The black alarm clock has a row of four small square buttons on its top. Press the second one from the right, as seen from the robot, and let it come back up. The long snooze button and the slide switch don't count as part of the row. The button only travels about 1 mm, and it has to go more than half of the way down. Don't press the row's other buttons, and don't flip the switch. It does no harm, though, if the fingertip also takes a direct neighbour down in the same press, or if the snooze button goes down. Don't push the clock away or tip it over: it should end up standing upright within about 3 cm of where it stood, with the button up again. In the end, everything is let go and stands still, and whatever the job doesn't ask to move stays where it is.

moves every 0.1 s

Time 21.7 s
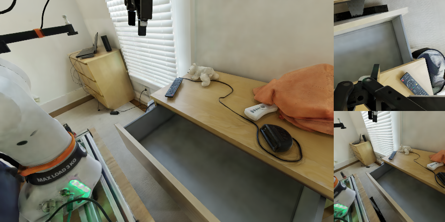C539 R474519364471595509457479588088e396446288

R511504495500502499460
R522507491499503498460
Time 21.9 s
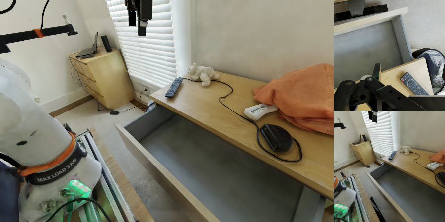C539 R475520364472595510458479588080e396446288

R535512486499505497460
R544515482498506496460
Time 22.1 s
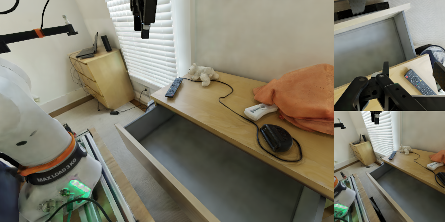C539 R479521362473596510460480589059e397446289

R544515483498505496460
R545515482498504496460
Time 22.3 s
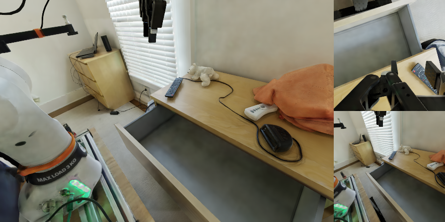C539 R485524359475596510463481591039e399445290

R546514483498504495460
R547513483498504495465
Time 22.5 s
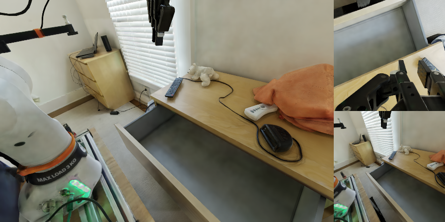C539 R491526357478597510465482592019e401444292

R549513483498505495475
R550514482498505495486
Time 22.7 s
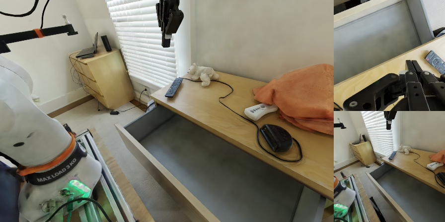C539 R497529354480598510468484593002e404444294

R549514482498505496495
R550515482497505496500
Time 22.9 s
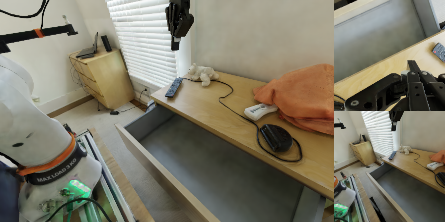C539 R503531351483598510471485594000e407443295

R550515482497504495500
R550515483497504495500
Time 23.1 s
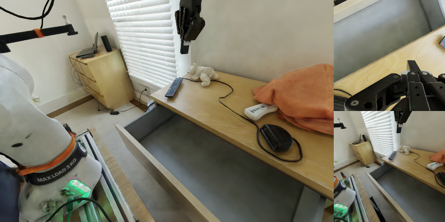C539 R509534349485598510473487595000e410443297

R549516482497504495500
R550516482497505496500
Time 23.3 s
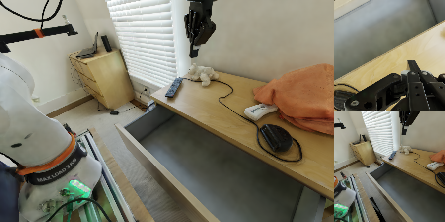C539 R515537347488599509476488596000e414443299

R549516482498505496500
R549517482498504496500
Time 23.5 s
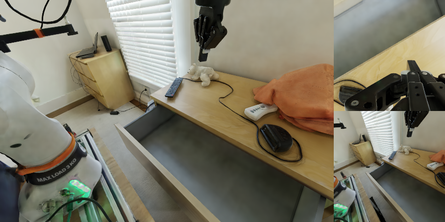C539 R521539344490599509479489597000e417443301

R550519481497504495500
R549519482497504495500
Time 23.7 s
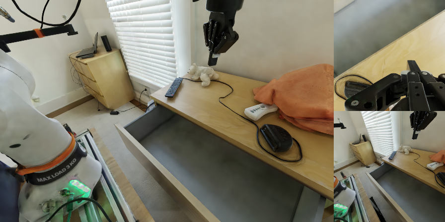C539 R528542342492599508481490598000e421443303

R549519482497505495500
R549520482497505495500
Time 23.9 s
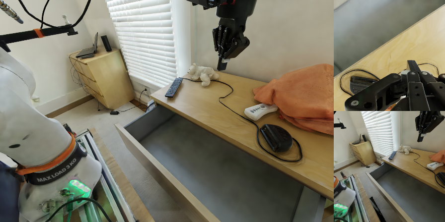C539 R534545339495600508484492598000e425444305

R548520482497505496500
R548521482497505496500
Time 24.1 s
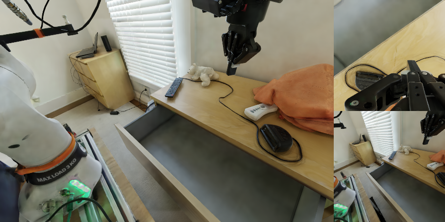C539 R539549337497600506487493599000e430445307

R548522482498505496500
R547522484498505496500
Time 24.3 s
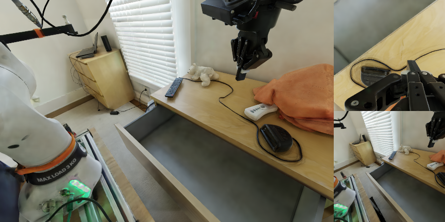C539 R545552334499600505490495599000e434446309

R547524484499505496500
R547525486499505495500
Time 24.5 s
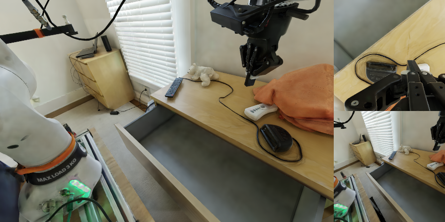C539 R551556331501600504492496600000e439448311

R546525487499505495500
R546527487499505495500
